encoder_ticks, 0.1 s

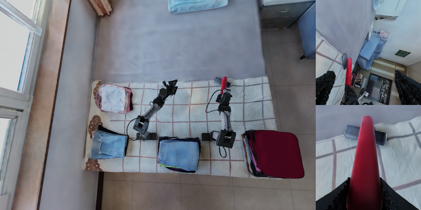R joints -11 78 45 -14 4 4, 360 -392 126, 65 -21 -73, -30 -96 0, 41. L joints -30 101 64 23 12 -99, 445 11 236, 72 -66 -24, 30 -1 95, 93. Camera 3 -7 1459, 21 14 -97, 1 -99 -14
1927,2936,2558,1894,2095,2098,41,1707,3195,2778,2310,2179,926,93

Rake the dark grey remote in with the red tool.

1925,2938,2559,1896,2092,2099,0,1707,3195,2778,2310,2179,926,93
